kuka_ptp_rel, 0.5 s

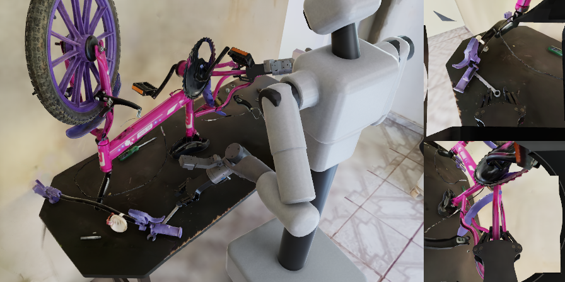R joints 5 15 -28 -123 -39 6 42, 403 78 272, 56 81 -18, 53 -18 83, 18. L joints 54 17 -6 -131 -51 -5 73, 150 471 42, 26 77 -59, 95 -32 0, 35. Camera -570 784 1012, 63 -39 -67, -52 -85 0

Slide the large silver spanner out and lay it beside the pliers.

R: PTP_REL {A1 1.23, A2 0.52, A3 1.41, A4 0.91, A5 1.70, A6 -0.89, A7 1.13}
R: GRIP(0.0)
L: PTP_REL {A1 -2.65, A2 -6.75, A3 -2.42, A4 0.77, A5 1.33, A6 5.26, A7 -2.28}
L: GRIP(36.3)
